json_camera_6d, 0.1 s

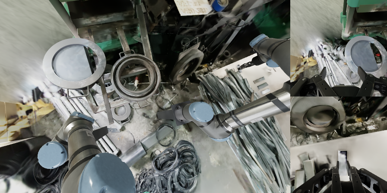R 859 -254 914, -12 20 97, 96 -21 17, 24. L -545 -113 319, -21 -25 95, 96 -23 15, 88. Camera 759, 12 -19 -97
{"right": {"position": [0.859, -0.254, 0.914], "rotation": [-0.240, -0.956, 0.170, 0.963, -0.212, 0.168], "gripper": 0.024}, "left": {"position": [-0.545, -0.113, 0.319], "rotation": [-0.182, -0.940, -0.289, 0.961, -0.232, 0.151], "gripper": 0.088}}

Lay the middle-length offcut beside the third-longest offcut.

{"right": {"position": [0.871, -0.255, 0.878], "rotation": [0.070, -0.975, 0.212, 0.990, 0.094, 0.103], "gripper": 0.000}, "left": {"position": [-0.545, -0.113, 0.319], "rotation": [-0.182, -0.940, -0.289, 0.961, -0.233, 0.150], "gripper": 0.088}}
